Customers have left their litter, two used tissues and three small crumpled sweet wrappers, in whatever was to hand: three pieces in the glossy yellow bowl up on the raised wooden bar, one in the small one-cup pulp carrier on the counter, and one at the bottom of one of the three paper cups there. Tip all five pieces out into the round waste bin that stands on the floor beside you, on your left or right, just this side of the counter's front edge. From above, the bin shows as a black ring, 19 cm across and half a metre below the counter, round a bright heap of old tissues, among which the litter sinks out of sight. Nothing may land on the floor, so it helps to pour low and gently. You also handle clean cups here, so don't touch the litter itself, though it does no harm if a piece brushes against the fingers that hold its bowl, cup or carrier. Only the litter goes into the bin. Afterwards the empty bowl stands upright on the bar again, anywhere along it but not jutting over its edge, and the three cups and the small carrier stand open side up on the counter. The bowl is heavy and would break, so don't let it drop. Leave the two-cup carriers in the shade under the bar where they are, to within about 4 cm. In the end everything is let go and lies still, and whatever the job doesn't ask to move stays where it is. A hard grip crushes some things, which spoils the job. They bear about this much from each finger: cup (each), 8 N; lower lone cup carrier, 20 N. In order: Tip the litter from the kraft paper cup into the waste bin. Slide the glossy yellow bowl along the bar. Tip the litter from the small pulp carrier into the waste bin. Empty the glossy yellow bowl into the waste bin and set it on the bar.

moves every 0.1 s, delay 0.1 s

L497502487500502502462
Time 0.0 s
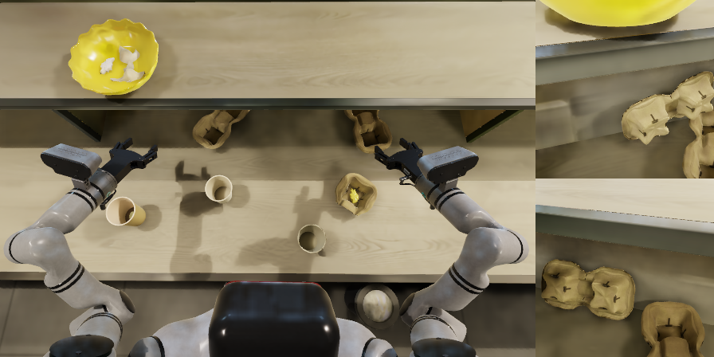C573 R575670324477556579596498529064e577660225 L417669325523555580596500473065e416661224

L494504474501503503462
L488509453501505506474
L486512438501508508492
L483514429500510508500e498492434
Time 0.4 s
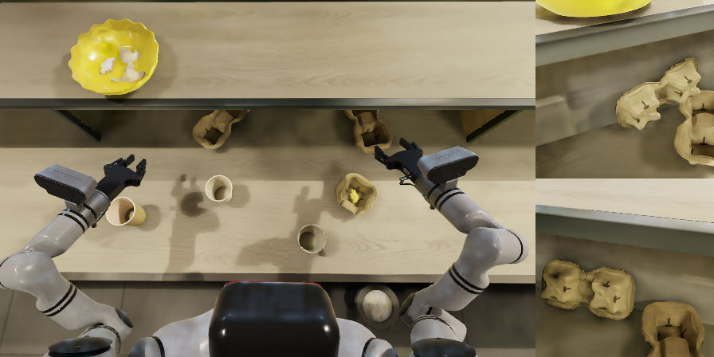C573 R575670324477556579596498529064e577660225 L414670312525555580593509465027e415661215

L483513427501511509500e500487434
L483511438501512508500
L489508451501513506500
L487508454497503500500
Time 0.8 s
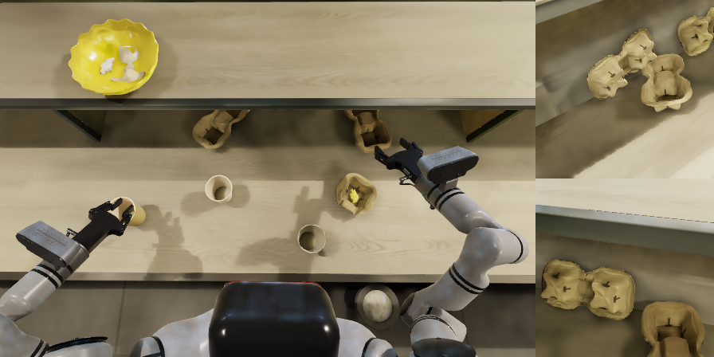C573 R575670324477556579596498529064e577660225 L408675285532556576583522448026e415657193

L484511450493491493500
L483513450491485490500
L483513453491481489500
L488509466493485492500
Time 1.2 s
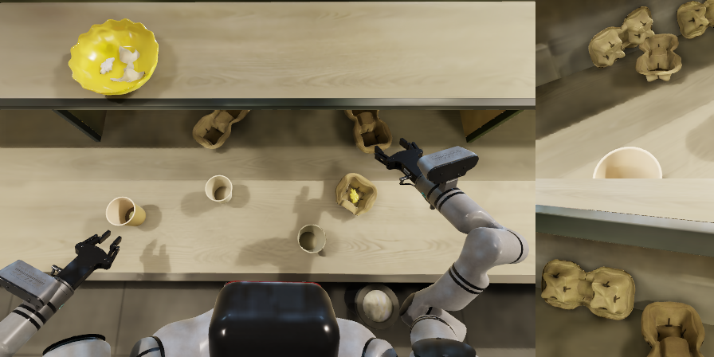C573 R575670324477556579596498529064e577660225 L400680264527561574592507461026e419653182

L493507477495490495500
L497503489498495498500
L499501496e502496494
Le500497496
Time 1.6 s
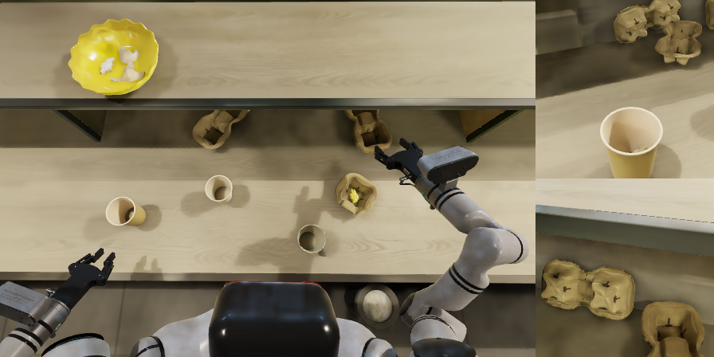C573 R575670324477556579596498529064e577660225 L398681258523563574595502469026e423651178

hold
hold
hold
L503500510502503500510
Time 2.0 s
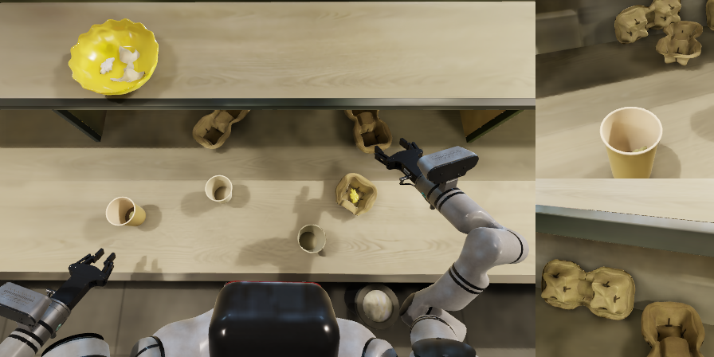C573 R575670324477556579596498529064e577660225 L398681258523563574595502469026e423651178

L507501520503505501510
L513502535506508501507
L517503546508511501500
L517504548508511500500
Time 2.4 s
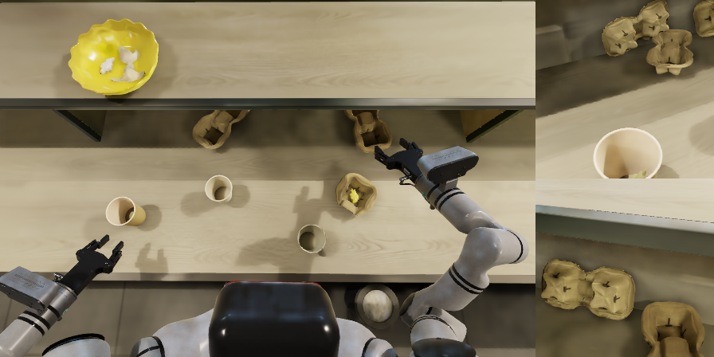C573 R575670324477556579596498529064e577660225 L402682268529559575592505461036e421653182

L516505545508511501500
L510514530505507501500e494505515
L505522517502503500500e499503507
L499522507
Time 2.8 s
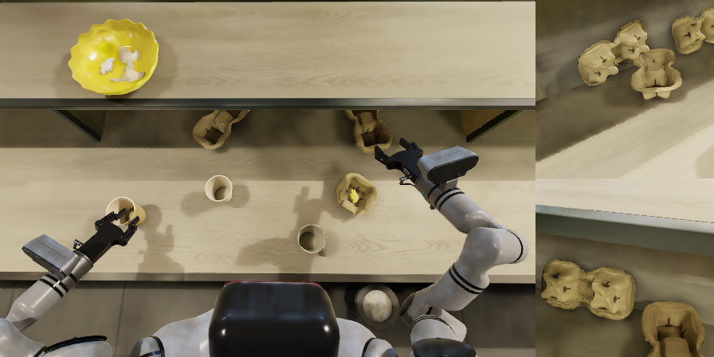C573 R575670324477556579596498529064e577660225 L407687283537553576586511450036e418657191

L500518503
L500510501
L501504501
hold
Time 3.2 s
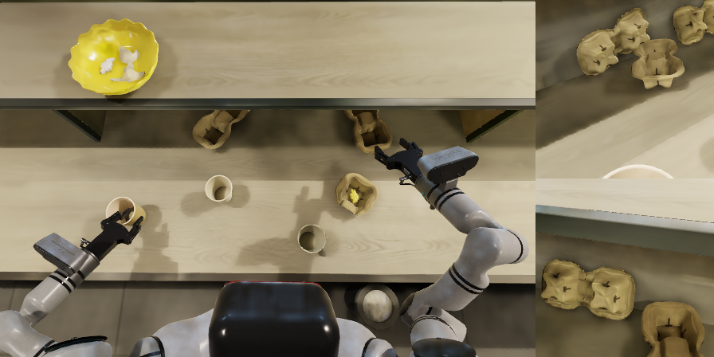C573 R575670324477556579596498529064e577660225 L407692284538553576586511450036e418658192

hold
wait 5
L501500500500500500470
L501500500500500500469
L500500500500500500481
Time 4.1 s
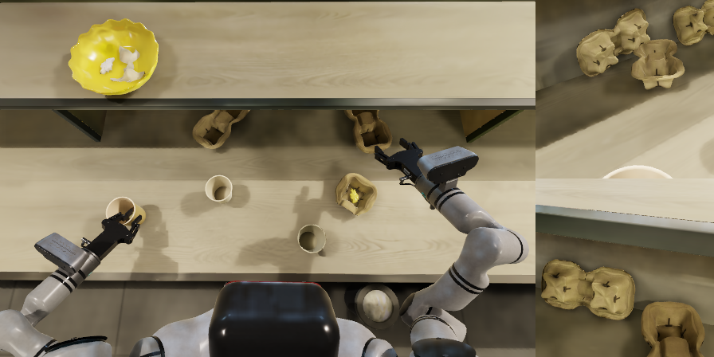C573 R575670324477556579596498529064e577660225 L407693284538553576586510450016e418658192

hold
hold
Le497497495
Le497497495
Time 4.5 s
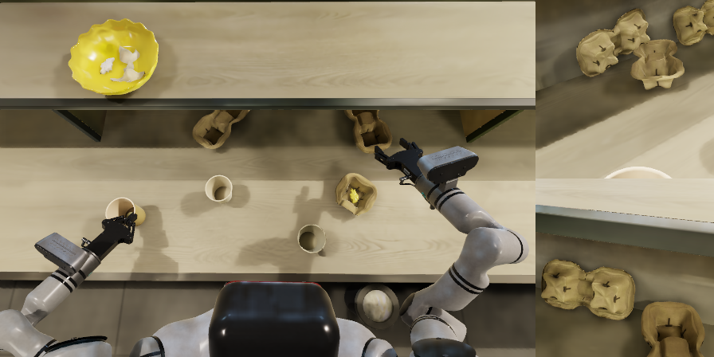C573 R575670324477556579596498529064e577660225 L407693284538553576586510450003e418658192

L498500499
hold
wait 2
L501487500
L500474501
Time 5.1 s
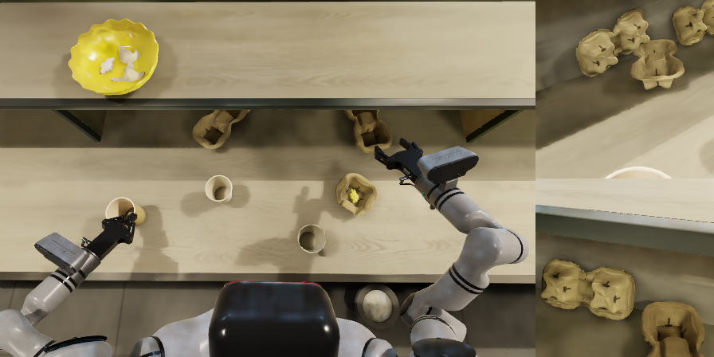C573 R575670324477556579596498529064e577660225 L407692284538553576586510450003e417657191

L503456508500500497500
L506444515499499494500
L510436523499498492500
L513435527498497491500
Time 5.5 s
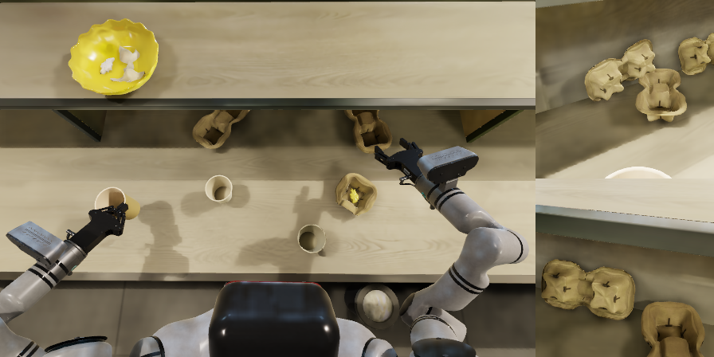C573 R575670324477556579596498529064e577660225 L409673289540551576588501453003e409653193

L516434530498497490500
L518434530498497489500
L520435530497496488500
L521435530497496488500
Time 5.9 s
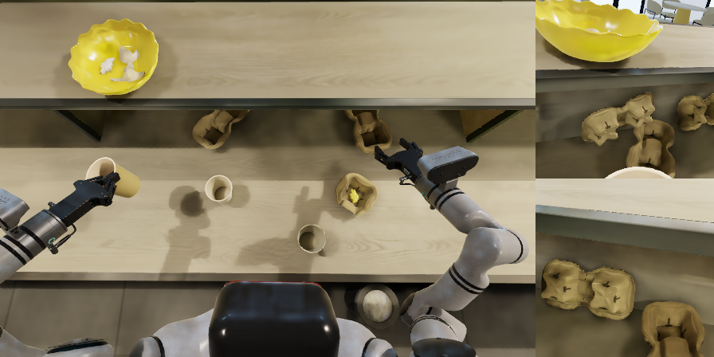C573 R575670324477556579596498529064e577660225 L417643302544547576590476463003e391642206

L523435531498495488500
L524435531498494486500
L523440537498493484500
L521443544498492483500
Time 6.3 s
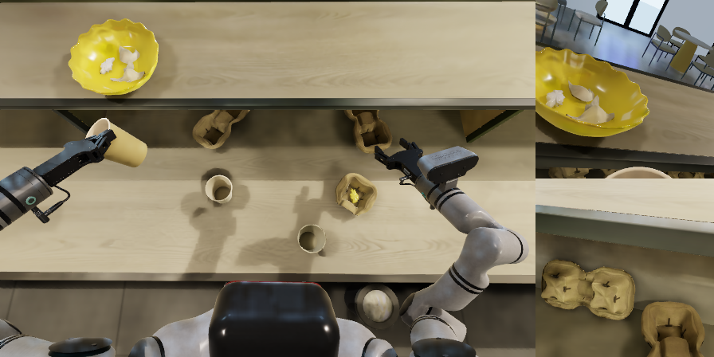C573 R575670324477556579596498529064e577660225 L425620313546542578586456473003e381630220

L518451552500490481500
L515456559501489479500e509487548
L510468564502488477500e518500547
L509475567503488476500
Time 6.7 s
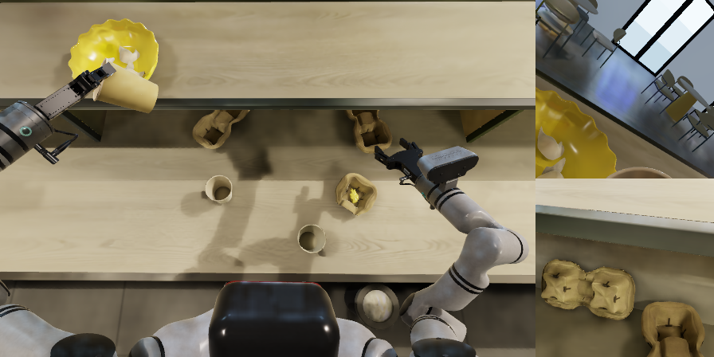C573 R575670324477556579596498529064e577660225 L431602336543530585571430488003e382620238

L506488559502490479500
L504492551502491483500
L503497536502494488500
L503498523502497493500
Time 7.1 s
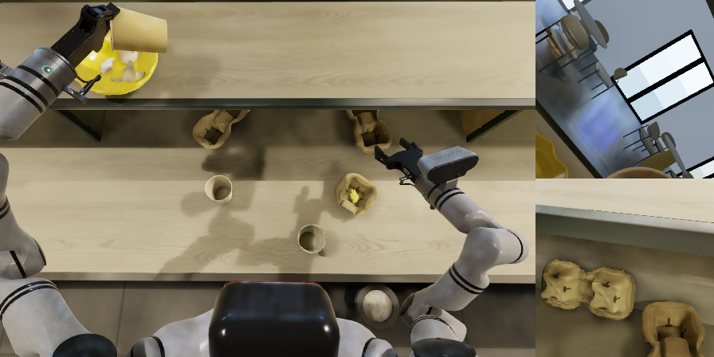C573 R575670324477556579596498529064e577660225 L432596359536516592549413496003e391623252

L502500511500498496500
L503500503
L502500500
L502502500
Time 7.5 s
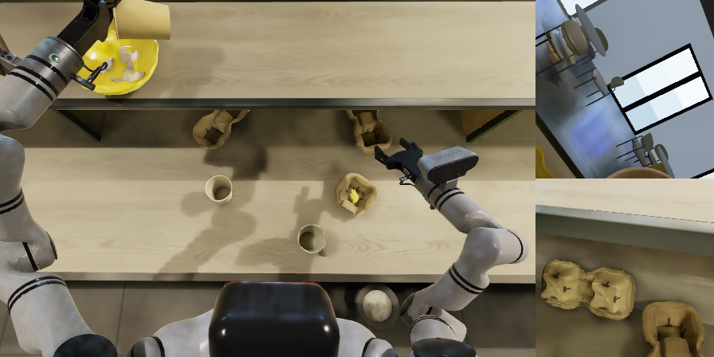C573 R575670324477556579596498529064e577660225 L432596364534514593545411497003e394625255

L502502500
L502502500
hold
hold
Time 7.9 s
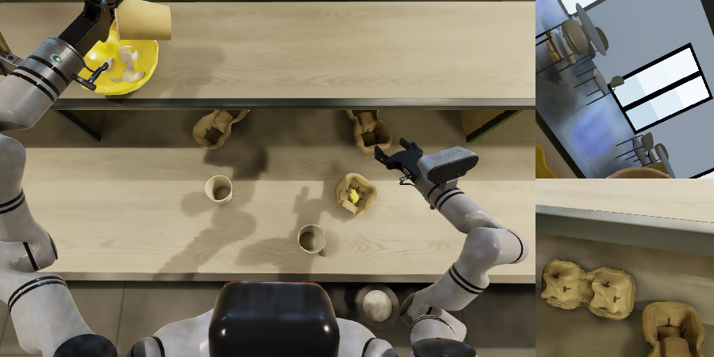C573 R575670324477556579596498529064e577660225 L433596364534514593545411497003e394625255

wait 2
L495500500498499492500
L490500501495498483500
L483503502492497474500
L481505502491496469500
L480508502490496468500
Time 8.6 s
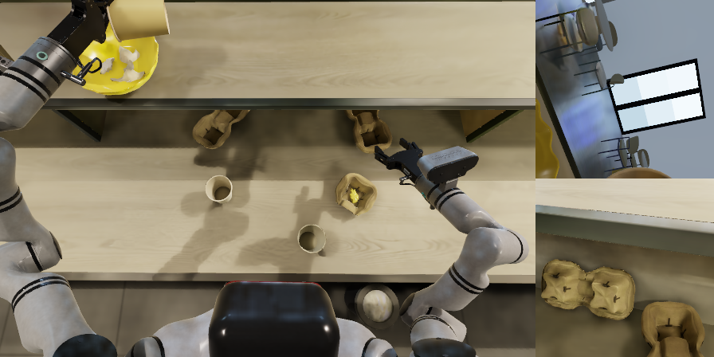C573 R575670324477556579596498529064e577660225 L427596364535512593512401508003e395627254

L481508502491497469500
L482508501492497471500
L483509501493497472500
L482510500493498473500
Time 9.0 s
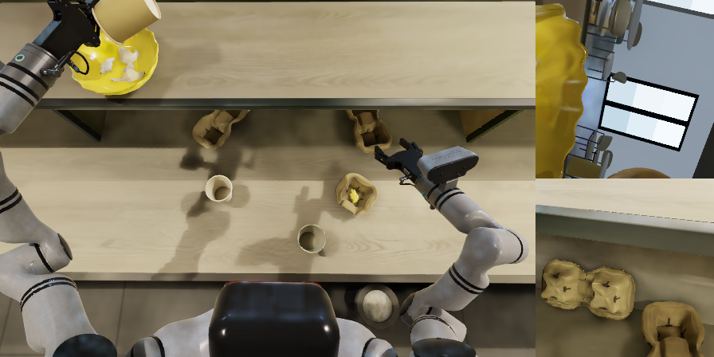C573 R575670324477556579596498529064e577660225 L420599365535509593473405519003e397631254

L481511499493498472500
L481511498493498472500e508510499
L482512498493499472500e508509500
L487510498494500478500
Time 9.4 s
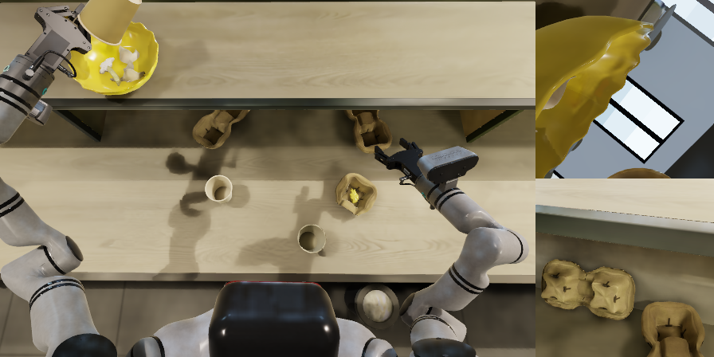C573 R575670324477556579596498529064e577660225 L413603365535504594438426527003e399635253

L490507498496500484500
L495503498498499492500
L498502499
hold
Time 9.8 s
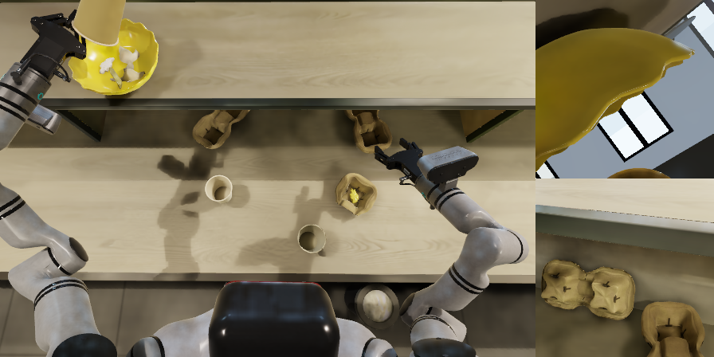C573 R575670324477556579596498529064e577660225 L409605364535502594425441530003e400637252

hold
hold
L499497491501502505500
L499493481503503510500
L497487465507505519500
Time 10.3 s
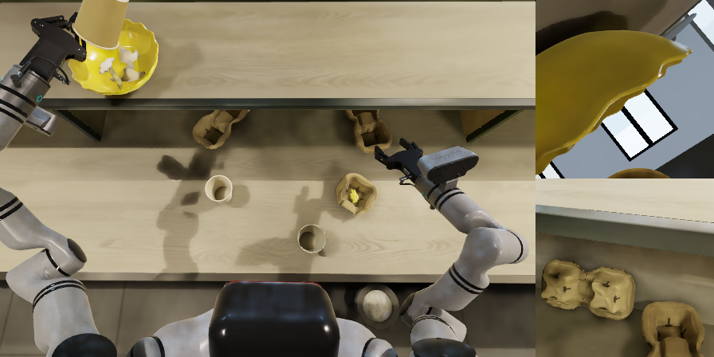C573 R575670324477556579596498529064e577660225 L410605362537503593429437530003e398637250

L498487453509507526500
L497491443511509533500
L499497437512511539500
L500508438512511540500
